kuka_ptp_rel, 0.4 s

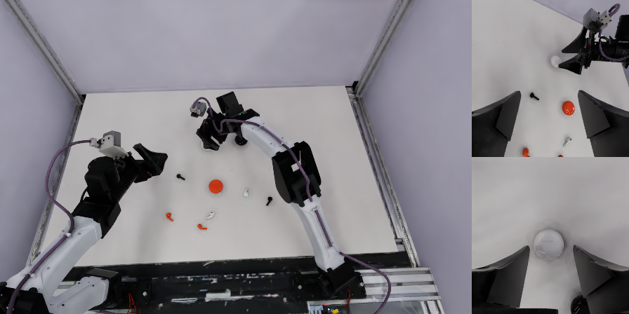R joints 28 144 122 -28 -29 -30, 507 44 49, 26 70 -66, 94 -35 0, 66. L joints -11 64 32 13 5 -31, 350 200 182, 91 -28 -32, -8 -85 52, 84. Camera -83 -31 918, 50 -2 -86, -4 -100 0

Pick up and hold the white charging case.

R: PTP_REL {A1 -0.13, A2 -0.09, A3 -0.30, A4 0.19, A5 -0.14, A6 0.07}
R: GRIP(65.3)
